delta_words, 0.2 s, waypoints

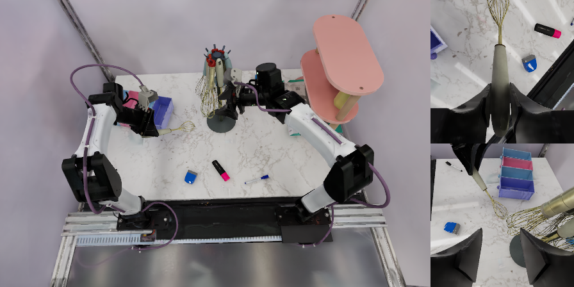R -6 645 502, -94 28 19, 16 -13 98, 54. L -257 761 470, 61 75 25, 68 -33 -65, 25. Camera 956, -3 88 48, 100 3 0

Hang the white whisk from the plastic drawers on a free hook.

R left 38 down 8 near 39 tipaway 16 ccw 8 tipright 3 open 1 L right 64 up 13 near 42 tipaway 2 cw 15 tipright 1 close 25
